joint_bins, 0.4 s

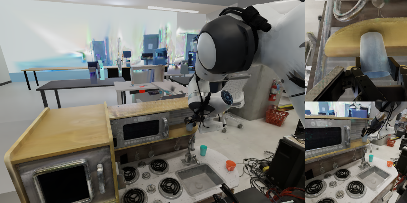R joints 16 35 -28 -108 114 161 -111, 714 -149 300, 71 3 -71, -5 100 0, 47. Camera 6 306 720, 90 -27 -33, -29 -96 0

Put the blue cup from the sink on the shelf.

125 128 131 129 128 129 126 20
